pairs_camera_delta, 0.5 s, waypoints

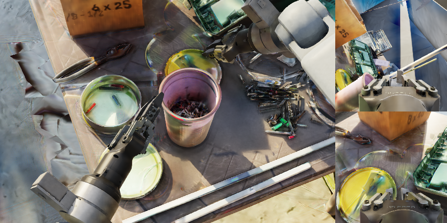R 93 -141 1165, -54 6 84, 54 -74 41, 18. L -20 -20 848, 46 -78 43, 44 -22 -87, 27. Camera 966, 0 -48 -88

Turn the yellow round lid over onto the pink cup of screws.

R: position x=-2 y=-12 z=-22 rotation rx=+0.1 ry=-0.2 rz=+0.0 grip=-18 | L: position x=+0 y=+0 z=+0 rotation rx=+0.0 ry=-0.1 rz=+0.0 grip=-1
